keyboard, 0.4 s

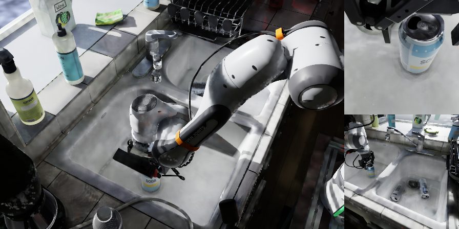R -81 986 612, -2 100 2, 87 3 -50, 85. Camera 847, 0 75 66, 100 0 0

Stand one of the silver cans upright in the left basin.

> d31 r79 w31 q12 j2 x1
